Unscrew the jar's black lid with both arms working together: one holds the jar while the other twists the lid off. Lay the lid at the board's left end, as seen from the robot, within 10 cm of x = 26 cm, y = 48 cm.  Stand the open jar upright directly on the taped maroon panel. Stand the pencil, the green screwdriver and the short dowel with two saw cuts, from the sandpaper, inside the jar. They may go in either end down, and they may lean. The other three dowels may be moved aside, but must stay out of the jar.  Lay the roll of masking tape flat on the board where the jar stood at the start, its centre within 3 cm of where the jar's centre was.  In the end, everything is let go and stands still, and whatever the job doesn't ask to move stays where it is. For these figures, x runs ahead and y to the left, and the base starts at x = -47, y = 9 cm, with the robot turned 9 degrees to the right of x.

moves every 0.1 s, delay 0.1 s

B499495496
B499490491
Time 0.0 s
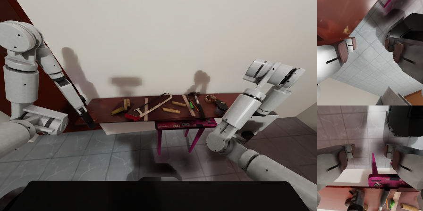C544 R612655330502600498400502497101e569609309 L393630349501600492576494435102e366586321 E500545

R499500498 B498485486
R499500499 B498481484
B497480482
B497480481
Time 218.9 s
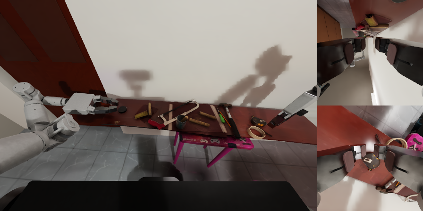C544 R694644346500600500406500467036e667507273 L432626374598520507493496600044e377612304 E500545

hold
hold
L500500500500500500506
hold
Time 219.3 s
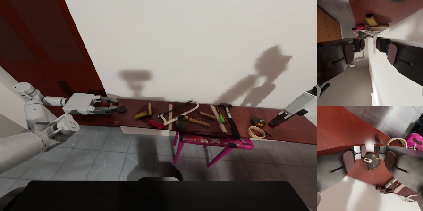C544 R694644346500600500406500467035e667507273 L432626374598520507493496600047e377612304 E500545

hold
L500499500500500500506
hold
hold
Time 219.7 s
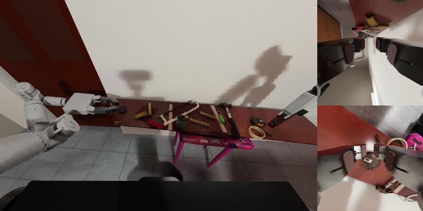C544 R694644346500600500406500467035e667507273 L432626374598520507493496600044e377612304 E500545

L500500500500500500506
hold
hold
L500500500500500500506
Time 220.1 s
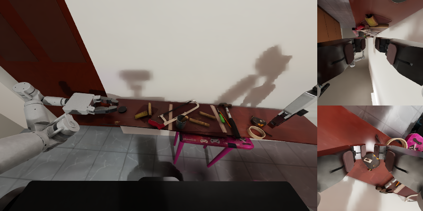C544 R694644346500600500406500467036e667507273 L432626374598520508493496600045e377612304 E500545

hold
hold
L500500500500500500505
hold
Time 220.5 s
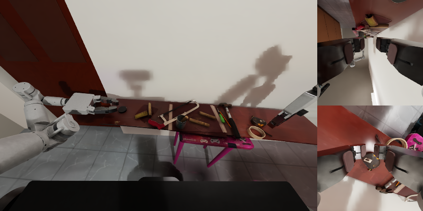C544 R694644346500600500406500467035e667507273 L432626374598520508493496600047e377612304 E500545

hold
L500500500500500500505
hold
hold
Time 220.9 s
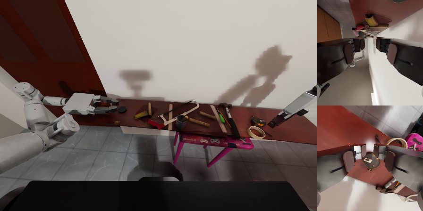C544 R694644346500600500406500467035e667507273 L432626374598520508493496600044e377612304 E500545

hold
hold
hold
hold
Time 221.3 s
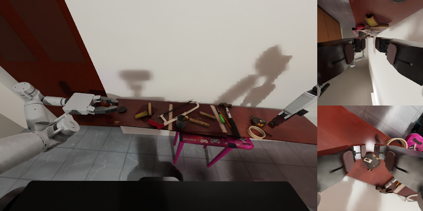C544 R694644346500600500406500467036e667507273 L432626374598520508493496600044e377612304 E500545

hold
hold
hold
hold
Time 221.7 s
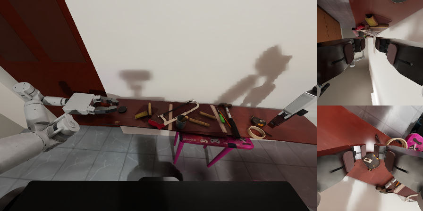C544 R694644346500600500406500467035e667507273 L432626374598520508493496600046e377612304 E500545

hold
hold
L500500500500500500505
hold
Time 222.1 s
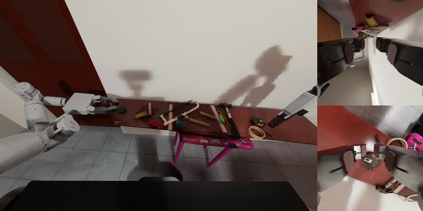C544 R694644346500600500406500467035e667507273 L432626374598520508493496600048e377612304 E500545

hold
L500500500500500500506
hold
hold
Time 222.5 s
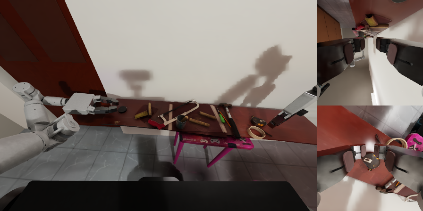C544 R694644346500600500406500467036e667507273 L432626374598520508493496600044e377612304 E500545

L500500500500500500505
hold
hold
hold
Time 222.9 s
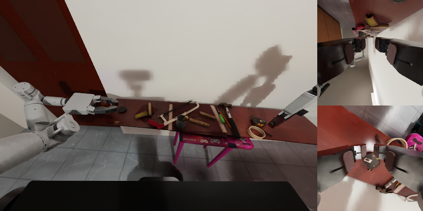C544 R694644346500600500406500467035e667507273 L432626374598520508493496600043e377612304 E500545

hold
hold
hold
hold
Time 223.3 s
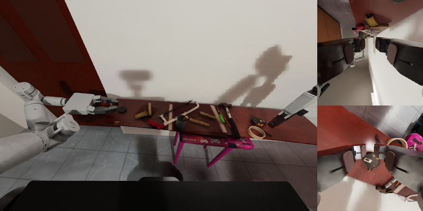C544 R694644346500600500406500467036e667507273 L432626374598520508493496600046e377612304 E500545

hold
hold
hold
hold
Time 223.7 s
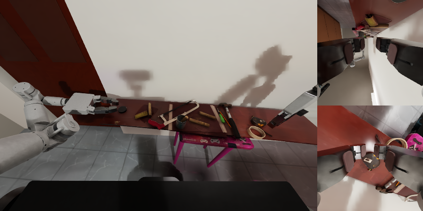C544 R694644346500600500406500467035e667507273 L432626374598520508493496600045e377612304 E500545

hold
L500500500500500500506
hold
R493499504500501501500e497499503
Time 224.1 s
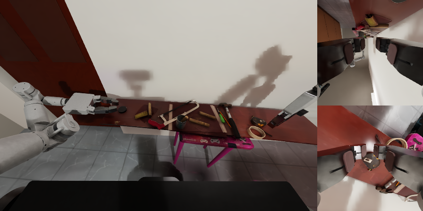C544 R694644346500600500406500467035e666506274 L432626374598520508493496600044e377612304 E500545

R472497515501505502500e486493511 L500500500500500500505
R447495526501509502500e470485520
R425494532500511503500e457481527
R410496532500514503500e447481530 L500500500500500500505
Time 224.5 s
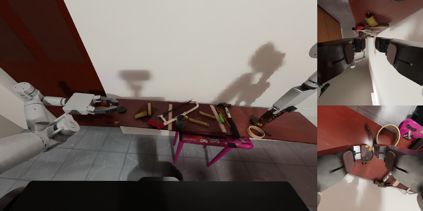C544 R678642354496600501403497476036e658503279 L432626374598520508493496600044e377612304 E500545

R404500526499516503500e441482528
R406503518498515503500e440486525
R418506511498514503500e445490519 L500499500500500500506
R436506505498512502500e455493513
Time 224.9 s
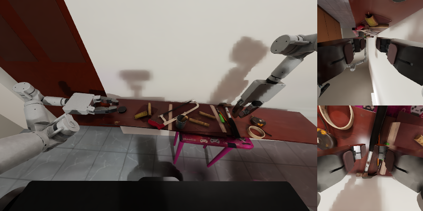C544 R638643365491600502400491501035e636496290 L431626374598520508493496600047e377612304 E500545

R462504501498507500500e472496507
R486502500e489499503 L500500500500500500505
R498501500
hold
